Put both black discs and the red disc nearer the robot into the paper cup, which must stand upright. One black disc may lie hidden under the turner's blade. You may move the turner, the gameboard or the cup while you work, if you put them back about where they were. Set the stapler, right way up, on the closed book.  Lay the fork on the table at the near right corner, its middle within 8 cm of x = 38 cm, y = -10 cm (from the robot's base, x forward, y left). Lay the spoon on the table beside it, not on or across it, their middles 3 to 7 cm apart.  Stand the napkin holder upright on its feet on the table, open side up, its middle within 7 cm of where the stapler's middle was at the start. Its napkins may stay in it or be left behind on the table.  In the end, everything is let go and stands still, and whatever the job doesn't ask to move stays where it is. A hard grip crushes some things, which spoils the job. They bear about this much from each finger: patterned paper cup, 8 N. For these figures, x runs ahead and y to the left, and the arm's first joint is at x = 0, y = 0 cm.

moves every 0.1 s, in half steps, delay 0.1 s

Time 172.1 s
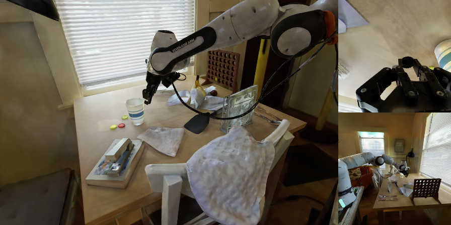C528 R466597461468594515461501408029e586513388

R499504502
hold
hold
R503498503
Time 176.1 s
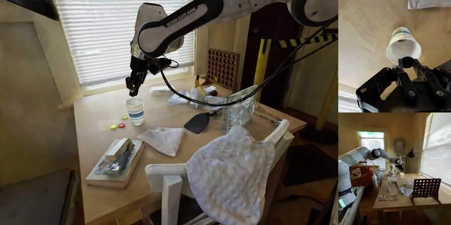C528 R457574434467593514461501408029e584493374

R504512502
hold
R494498500
R494496500
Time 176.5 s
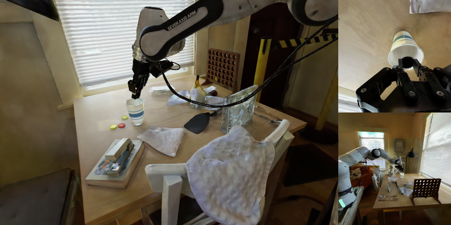C528 R458577434468594514461501408029e584493373

R494496500
R495496502
R495498502
R495498502
R497500503
R497500503
hold
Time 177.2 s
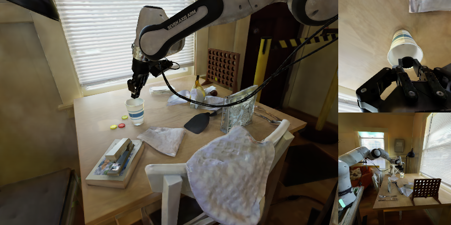C528 R458576434468593515461501408029e584493373

R499504502
R499504502
R499504502
R494520504
R489536506
R484550508
R482554508
